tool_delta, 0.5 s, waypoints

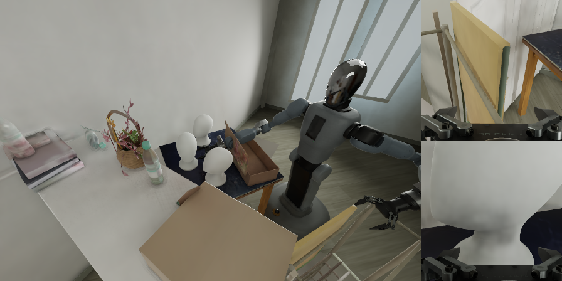R -116 924 1057, -93 35 -12, -13 0 99, 102. L 659 718 405, -83 56 -4, -5 0 100, 103. Camera 1010, 0 59 80, 100 0 0

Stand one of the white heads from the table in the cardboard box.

R501498579500500500501
